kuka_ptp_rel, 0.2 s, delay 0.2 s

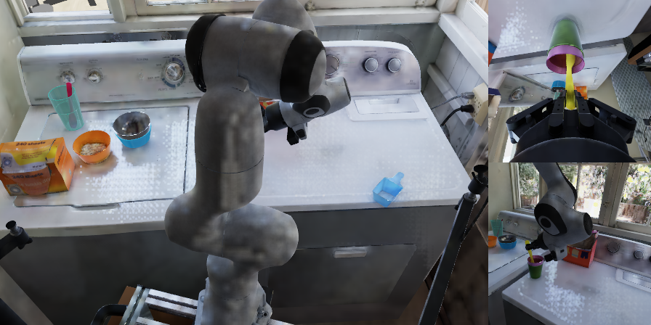R joints 0 6 -12 -138 57 104 -10, 427 101 161, -11 84 -53, -99 -12 1, 16. Camera -413 -142 959, 66 18 -73, 25 -97 -1

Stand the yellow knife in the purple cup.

PTP_REL {A1 0.08, A2 0.09, A3 0.00, A4 0.06, A5 -0.09, A6 -0.01, A7 -0.11}
GRIP(39.7)
